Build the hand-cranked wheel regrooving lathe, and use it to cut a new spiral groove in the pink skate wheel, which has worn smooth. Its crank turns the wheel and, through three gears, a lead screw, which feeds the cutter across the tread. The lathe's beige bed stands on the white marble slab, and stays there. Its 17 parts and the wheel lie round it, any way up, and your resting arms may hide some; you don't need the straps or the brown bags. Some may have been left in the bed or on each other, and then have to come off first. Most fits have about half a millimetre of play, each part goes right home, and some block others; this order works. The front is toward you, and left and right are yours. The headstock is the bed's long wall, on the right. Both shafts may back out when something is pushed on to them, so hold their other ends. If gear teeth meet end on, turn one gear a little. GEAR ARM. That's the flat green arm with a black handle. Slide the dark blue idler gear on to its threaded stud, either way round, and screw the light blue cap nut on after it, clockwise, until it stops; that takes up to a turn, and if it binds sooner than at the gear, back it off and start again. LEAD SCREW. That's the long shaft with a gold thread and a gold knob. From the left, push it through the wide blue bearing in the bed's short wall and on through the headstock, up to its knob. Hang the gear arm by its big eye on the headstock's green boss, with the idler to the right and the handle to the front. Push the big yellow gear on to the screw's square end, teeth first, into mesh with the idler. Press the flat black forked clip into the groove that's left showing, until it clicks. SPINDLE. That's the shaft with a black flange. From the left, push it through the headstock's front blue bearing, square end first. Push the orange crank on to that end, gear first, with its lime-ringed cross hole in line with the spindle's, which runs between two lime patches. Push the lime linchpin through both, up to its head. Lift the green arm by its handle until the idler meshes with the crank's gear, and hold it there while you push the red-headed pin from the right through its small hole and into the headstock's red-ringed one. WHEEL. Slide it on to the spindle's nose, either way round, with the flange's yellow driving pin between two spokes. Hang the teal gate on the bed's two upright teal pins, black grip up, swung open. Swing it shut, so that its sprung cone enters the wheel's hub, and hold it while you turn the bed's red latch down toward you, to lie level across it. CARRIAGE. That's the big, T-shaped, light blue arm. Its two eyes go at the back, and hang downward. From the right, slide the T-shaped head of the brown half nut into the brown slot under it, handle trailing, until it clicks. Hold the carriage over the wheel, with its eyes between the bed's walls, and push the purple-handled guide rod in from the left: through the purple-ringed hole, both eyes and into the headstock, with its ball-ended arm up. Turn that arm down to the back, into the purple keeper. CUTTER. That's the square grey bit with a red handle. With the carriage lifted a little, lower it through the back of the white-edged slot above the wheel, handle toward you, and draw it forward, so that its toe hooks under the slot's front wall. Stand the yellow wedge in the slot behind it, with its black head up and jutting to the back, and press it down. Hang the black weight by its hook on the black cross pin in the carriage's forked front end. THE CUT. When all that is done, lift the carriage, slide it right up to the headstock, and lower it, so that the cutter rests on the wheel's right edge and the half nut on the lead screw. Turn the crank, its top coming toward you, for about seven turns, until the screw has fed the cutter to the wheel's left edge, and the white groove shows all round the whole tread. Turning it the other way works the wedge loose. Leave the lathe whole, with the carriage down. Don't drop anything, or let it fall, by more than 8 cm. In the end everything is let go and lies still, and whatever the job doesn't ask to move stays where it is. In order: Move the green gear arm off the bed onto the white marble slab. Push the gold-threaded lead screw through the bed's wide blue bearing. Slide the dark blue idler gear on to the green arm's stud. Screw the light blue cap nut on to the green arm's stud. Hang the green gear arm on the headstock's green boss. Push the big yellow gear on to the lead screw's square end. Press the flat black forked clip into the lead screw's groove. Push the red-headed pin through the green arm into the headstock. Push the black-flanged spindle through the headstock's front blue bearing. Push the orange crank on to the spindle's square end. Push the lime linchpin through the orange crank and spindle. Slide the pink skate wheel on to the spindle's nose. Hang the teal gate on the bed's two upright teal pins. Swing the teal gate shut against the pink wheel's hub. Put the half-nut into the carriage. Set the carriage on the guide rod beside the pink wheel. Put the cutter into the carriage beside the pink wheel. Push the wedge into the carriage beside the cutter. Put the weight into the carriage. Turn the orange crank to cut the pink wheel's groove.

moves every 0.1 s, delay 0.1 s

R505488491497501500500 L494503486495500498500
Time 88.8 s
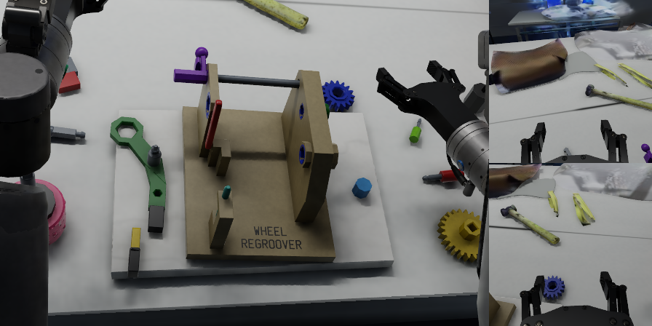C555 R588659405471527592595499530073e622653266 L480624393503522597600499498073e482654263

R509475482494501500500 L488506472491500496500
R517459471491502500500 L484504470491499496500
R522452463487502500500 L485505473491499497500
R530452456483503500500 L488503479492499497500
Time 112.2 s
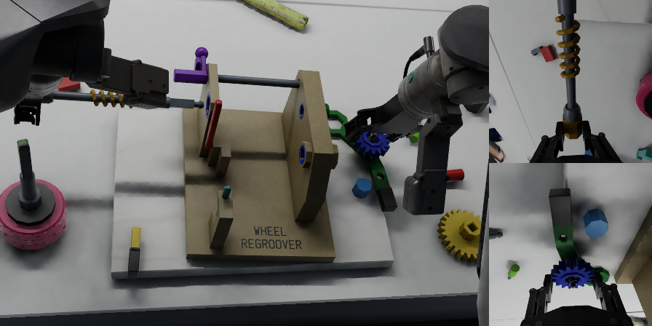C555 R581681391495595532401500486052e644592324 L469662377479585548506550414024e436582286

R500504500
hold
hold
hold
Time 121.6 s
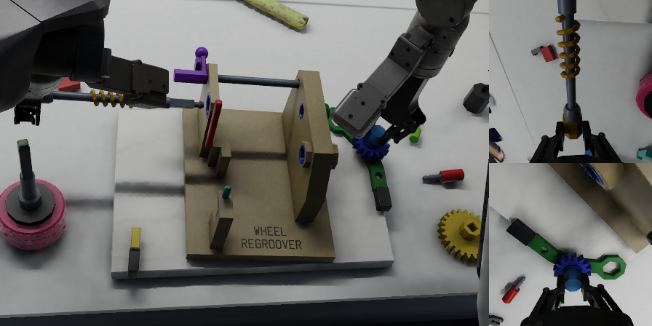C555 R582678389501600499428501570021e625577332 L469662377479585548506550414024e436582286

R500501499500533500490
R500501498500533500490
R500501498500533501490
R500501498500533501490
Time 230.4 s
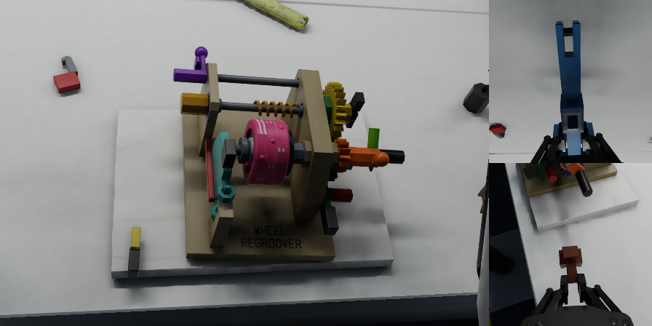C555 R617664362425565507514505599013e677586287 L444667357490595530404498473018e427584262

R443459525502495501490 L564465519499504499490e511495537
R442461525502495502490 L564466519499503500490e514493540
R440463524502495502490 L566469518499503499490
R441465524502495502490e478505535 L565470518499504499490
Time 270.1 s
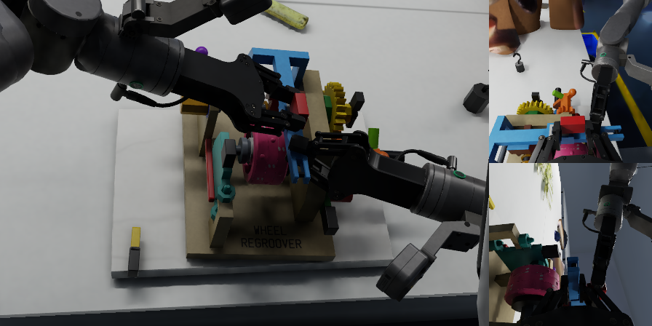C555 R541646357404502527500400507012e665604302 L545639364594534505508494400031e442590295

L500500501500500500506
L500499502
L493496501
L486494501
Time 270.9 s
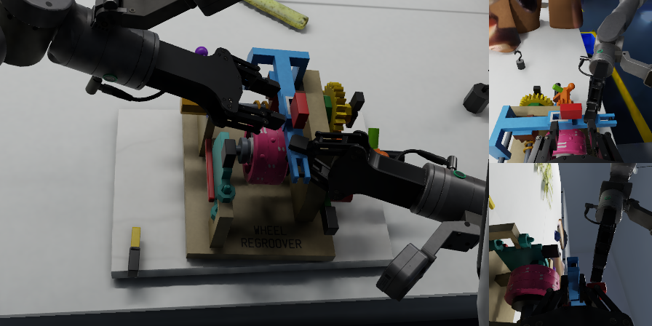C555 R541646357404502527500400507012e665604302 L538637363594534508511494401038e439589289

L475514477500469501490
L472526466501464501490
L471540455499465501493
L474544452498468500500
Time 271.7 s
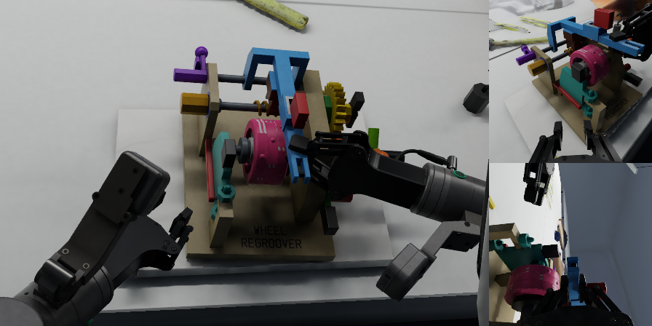C555 R541646357404502527500400507012e665604302 L513662342547536581586500450029e426594254

L488542472498474500500e513547522
L487541478498471500500
L494530489499475501500
L498522497500478501500
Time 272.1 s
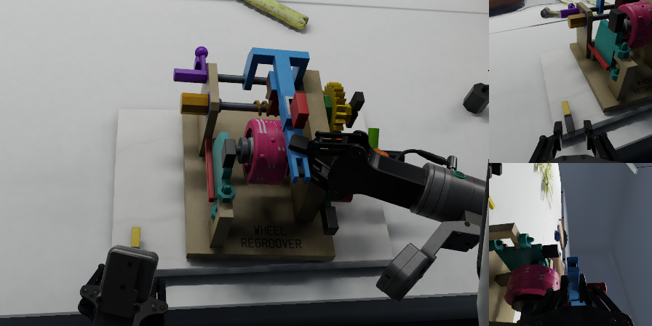C555 R541646357404502527500400507012e665604302 L506677333511537592599502488029e431610262

L500510502501488500500e516531502
L503505500500497499500e505512495
L498501500
hold
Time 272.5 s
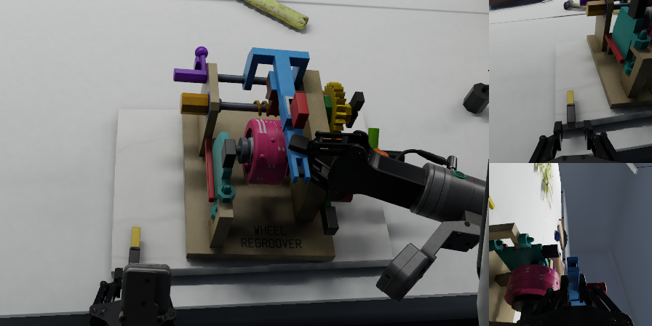C555 R541646357404502527500400507012e665604302 L506681333497536593600502502029e437621265

hold
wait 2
L499503509
L499507517
L499505520
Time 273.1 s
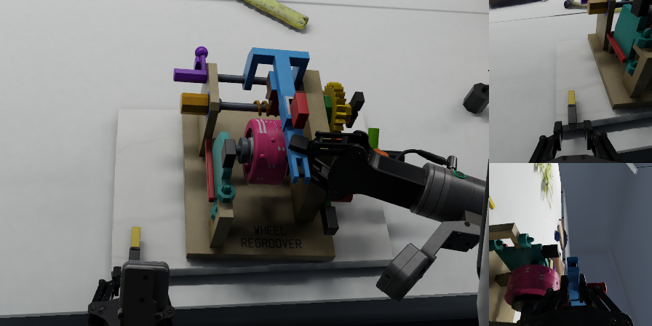C555 R541646357404502527500400507012e665604302 L505683335497537593600502502029e437621265

L499504517e502506493
L500502510500500499472e500506487
L498502502499499499472
L498501500499499500482
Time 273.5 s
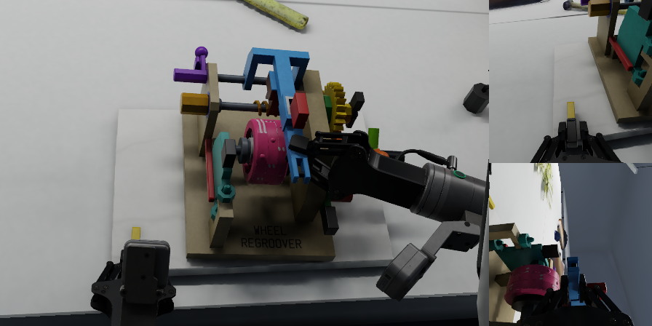C555 R541646357404502527500400507012e665604302 L505684340498536593600501502015e438623264

L499501499500500500489
L500501499500500500489
L500501499500500500489
hold
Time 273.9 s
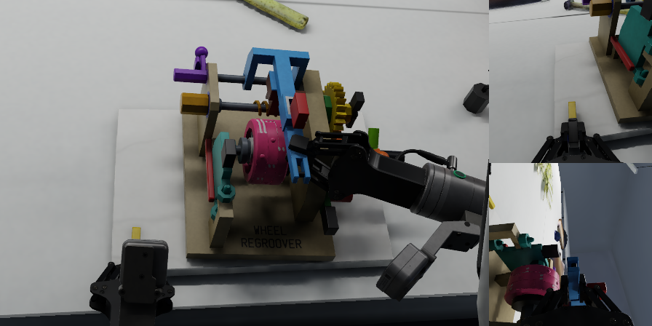C555 R541646357404502527500400507012e665604302 L505684340497536593600501502012e437622263

hold
L503486505505508500490
L507472509511517501490
L509456522518525504490
L513449530522530507490
L511447537524531512490
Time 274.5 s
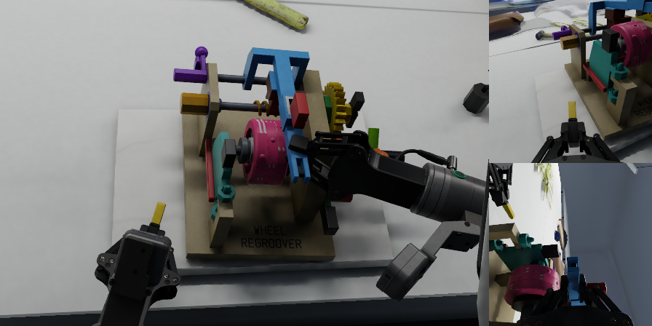C555 R541646357404502527500400507012e665604302 L511672345525520595596506474012e432614261

L512449539523531515490e492478499
L514449540523530518490e495483504
L514450539522528521490
L516453536521527524490
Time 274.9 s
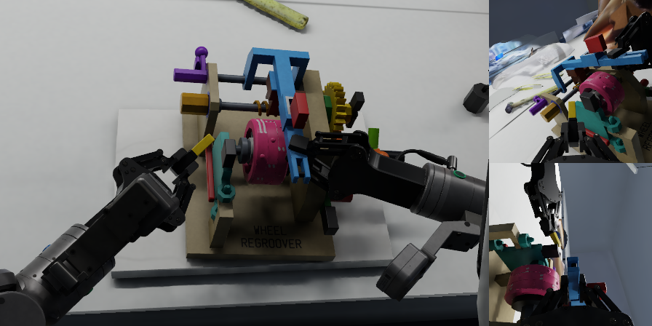C555 R541646357404502527500400507012e665604302 L519653358564503577571538440012e429605262

L518454534520527525490
L520460529518526528490
L520462526517525530490
L520468521515523532490
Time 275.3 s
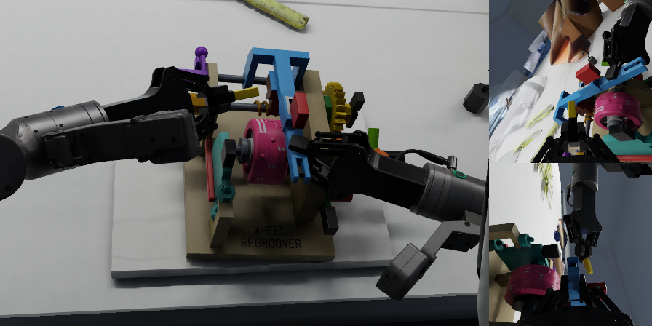C555 R541646357404502527500400507012e665604302 L527640368586517548523572434012e431599272

L521472519515522533490
L521478515513521534490e520481542
L520481513512519536490e526478544
L519484509511517536490
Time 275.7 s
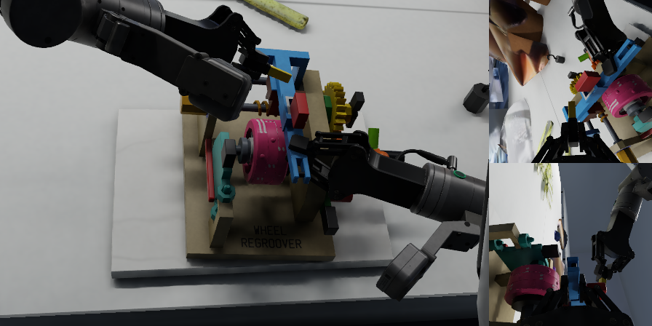C555 R541646357404502527500400507012e665604302 L535634374580553527464579449012e438591288

L519486506510517537490
L516491502509516538490
L515493500510515539490
L512496497510514539490
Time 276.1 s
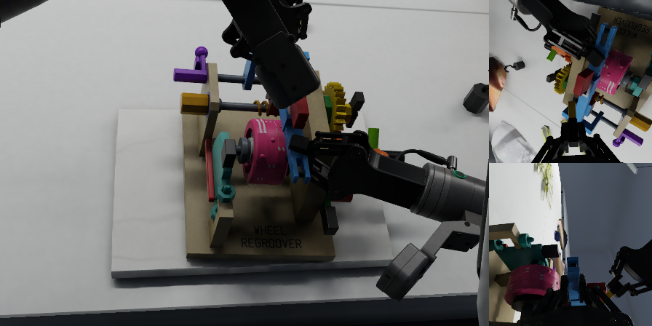C555 R541646357404502527500400507012e665604302 L540632375547586520419551472012e453578304

L511498494509513539490
L508501495507511532490e550459514
L506502495505509525490e544463507
L499500500504504514490
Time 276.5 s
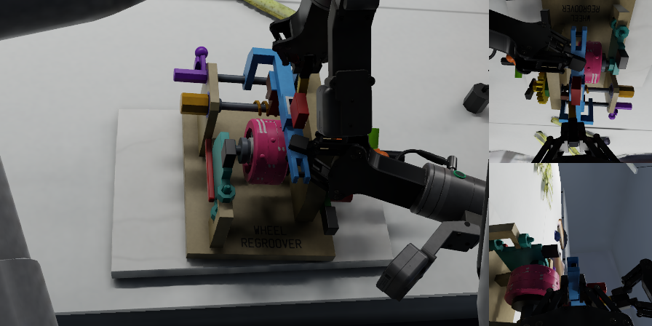C555 R541646357404502527500400507012e665604302 L544633372505597525401508491012e471565312

L500499500502501504490
L499499501
hold
L500498501
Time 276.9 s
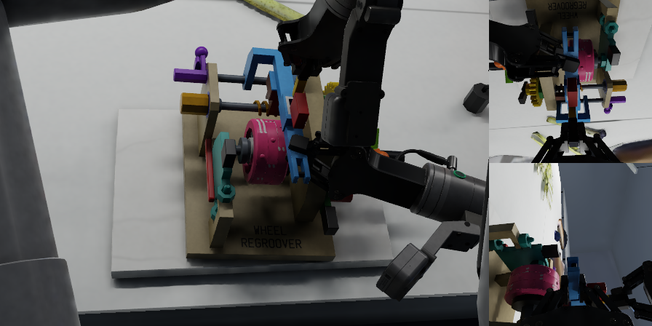C555 R541646357404502527500400507012e665604302 L544633372498596527400500493012e476561313

L499498501
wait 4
L500505499501500501490
L500510497502500501490
L499509496e503487496
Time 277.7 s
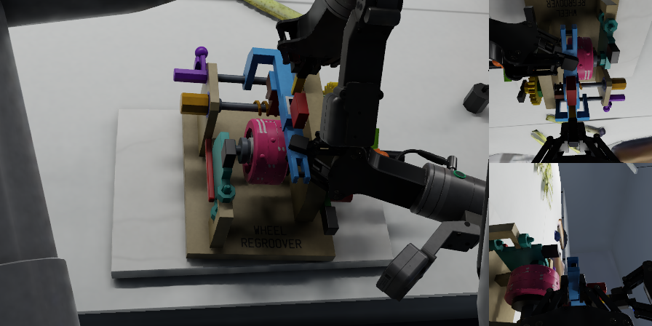C555 R541646357404502527500400507012e665604302 L544633372498596529400500493012e476560312

L497506497e504482494
L498502501
L503502500
L503505499e510487497
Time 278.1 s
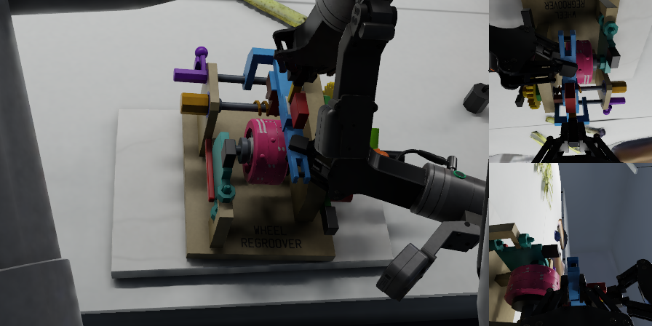C555 R541646357404502527499400507012e665604302 L544635372498595530400500493012e477556311

L500507498e509484495
L499506499
L499503499
hold
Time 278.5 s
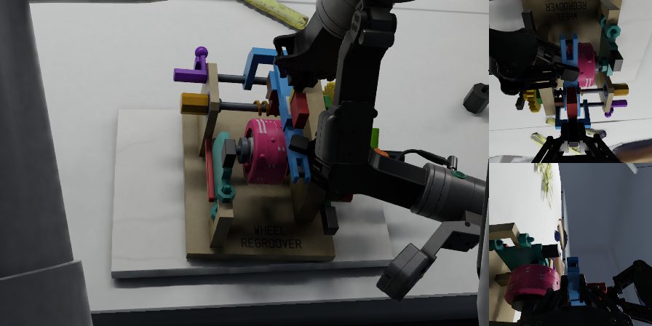C555 R541646357404502527499400507012e665604302 L544637371498596530400500493012e479552310

hold
L500505499
L500510498
L500511498
L500510498e507493498
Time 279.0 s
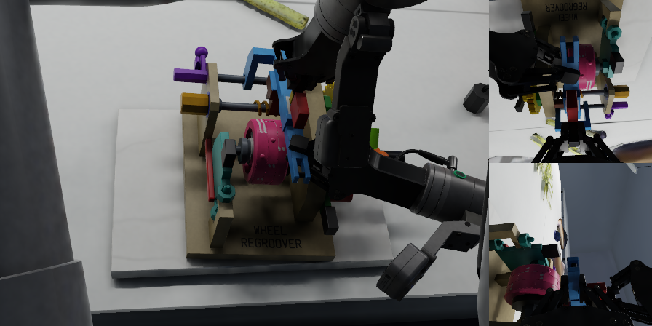C555 R541646357404502527500400507012e665604302 L544638371498595530400500493012e480552310

L500508499e508491497
L499505499
L499504499
L499504500
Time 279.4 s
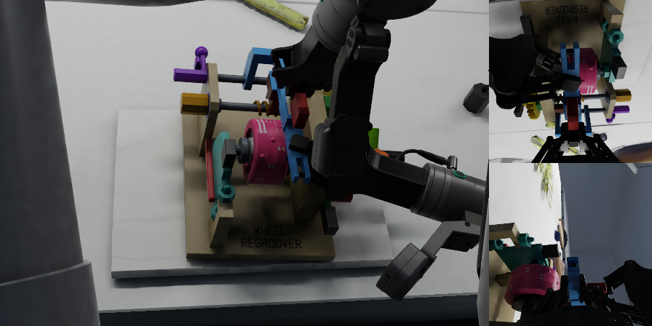C555 R541646357404502527500400507012e665604302 L544640371498595530400500493012e481550309

L499504500
L499504500
L499503500
L499503500
L499504500
L499504500
L499503500
L499503500
L499504500
L499503500
L499503500
L499502500500500501516
L500500500500500501516
L500499500500500500514
hold
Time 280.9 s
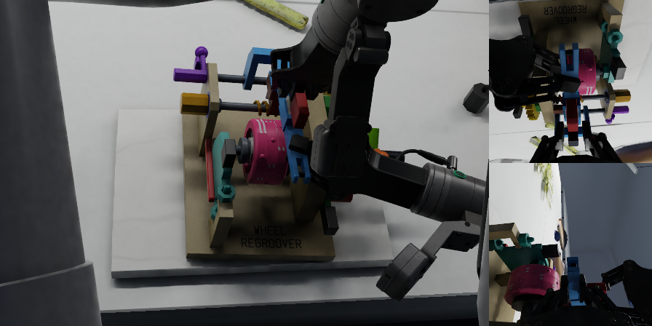C555 R541646357404502527500400507012e665604302 L544641371497595530400499493025e482550309

L501490502e504491496
L501482503e505487494
L500477507
L499479506
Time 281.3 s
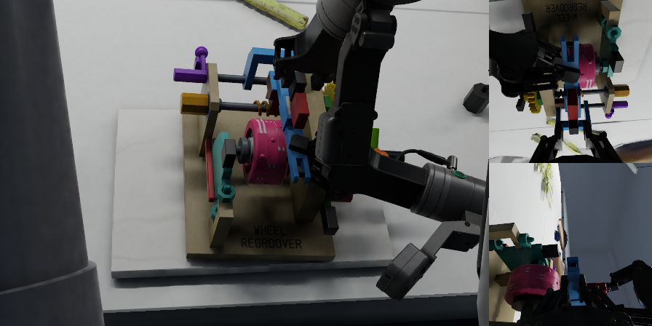C555 R541646357404502527500400507012e665604302 L544636372498596529400500493027e483547308

L501487503500500500473
L501495502500500500473
L501500500500500500484
Le504495498
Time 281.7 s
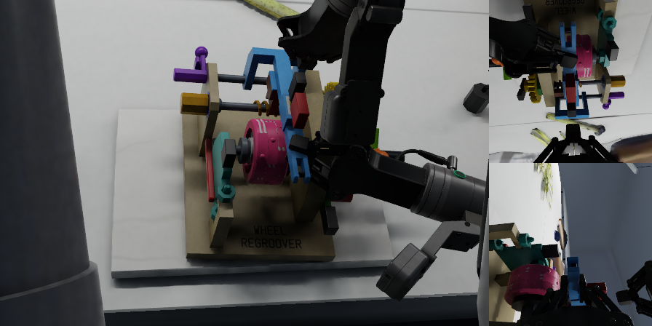C555 R541646357404502527500400507012e665604302 L544632373497595530400499493000e483546307

L501506499e505496499
L500511499
L500512499
L500510498
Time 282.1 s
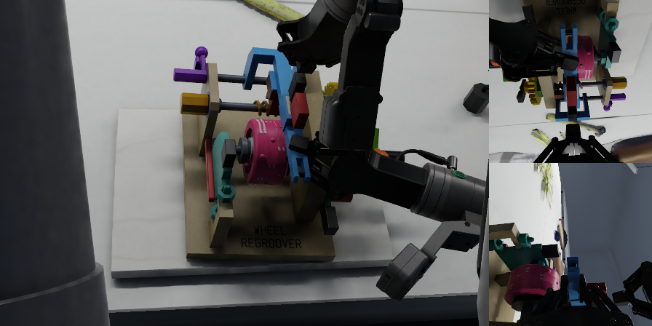C555 R541646357404502527500400507012e665604302 L544634373497595530400499493000e484545307

L501508499
L501509499
L500508498
L500507497
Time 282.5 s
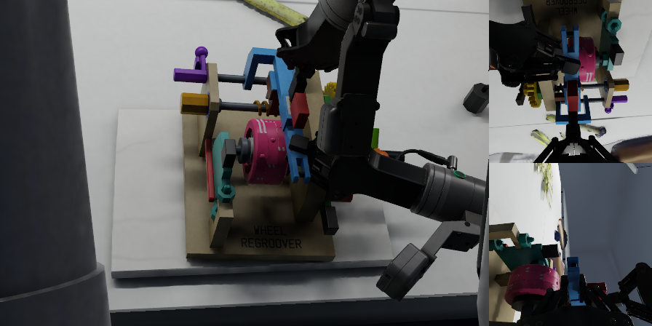C555 R541646357404502527500400507012e665604302 L544635373498595531400500493000e484546307

L499507497
L499506497
L499506497
L499506497
L499506497
L499506497
L499506497
L499506497
L499506497
L499506497
L499506497
R501501499501500500490 L500489499499502502500
R502503499 L501472501500504504500
R501504499503500500490 L500476501497492492500
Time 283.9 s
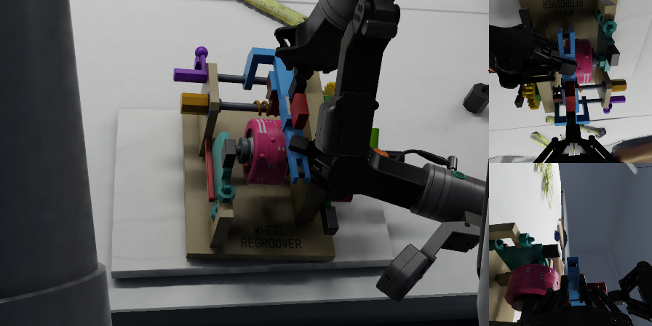C555 R542647357404502527499400506012e665605302 L544633372496595530400497495000e483546307

R501505499504500500490 L496492497491479479500
R501505499503500501490 L484504492486472473500
R501505498503500501490 L481507487485470471500
R500504499 L475513482484470470500
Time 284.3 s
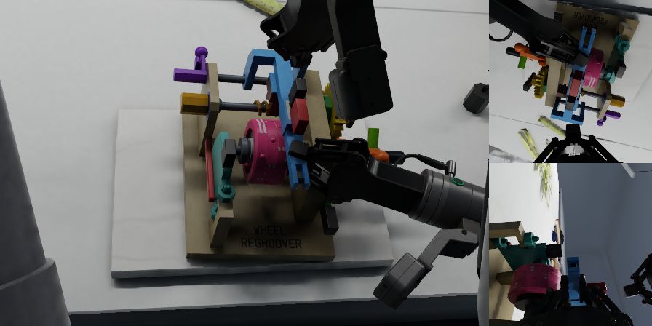C555 R542648356404500527500400502012e664605302 L541629370517597518409522465000e472548304

L472517478484470470500
L467521475484470471500
L466523473484470471500
R501501500500500500514 L464525474484470471500
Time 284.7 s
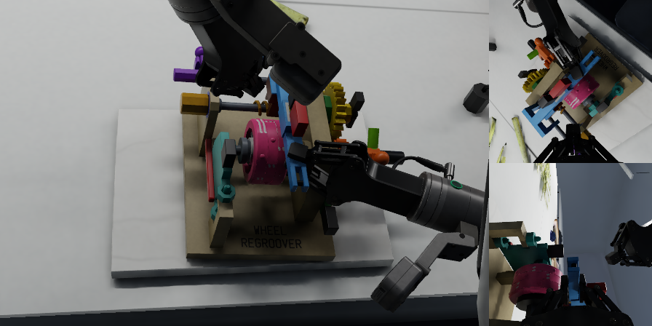C555 R542649356404500527500400500012e664606302 L530635362551585512447542426000e448559292

R501501500500500500514 L464526474484470471500
R501500500500500500512 L466526475484470471500
L467525476484470471500
R507500497 L473522479484471470500
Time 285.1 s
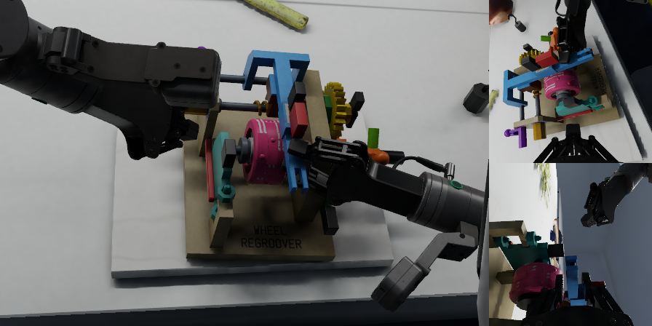C555 R542649356404500527500400500025e664606302 L516643353575562523500534406000e430574272

R514500495 L477520482483471470500
R517501495 L486515487485476475500
R517501494 L493510491488481480500e497514476
R520502491504500491500 L499504495494490490500e499509487
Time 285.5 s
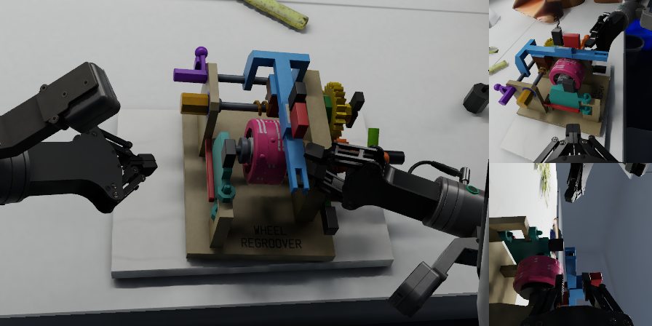C555 R547649355404500527500400500025e667603299 L509649348583538542543506410000e425583256

R523505488507500482500 L500504497498496497500
R538505496512500474523
R550508503516500468523
R559510517517500467515
